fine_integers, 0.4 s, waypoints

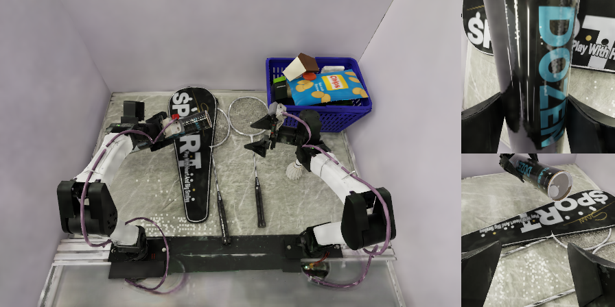R 323 -84 253, 29 95 -8, 96 -29 3, 83. L 389 235 169, 54 -47 -70, -84 -28 -46, 65. Camera -173 8 949, 52 -3 -85, -2 -100 2
32347,-8384,25294,-14851,-11282,-13969,8330,38854,23532,16855,22003,-18809,12098,6539

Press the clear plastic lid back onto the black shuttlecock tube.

31191,-8360,23938,-14918,-11327,-13332,8380,39989,32571,12862,27456,-11355,9445,2445
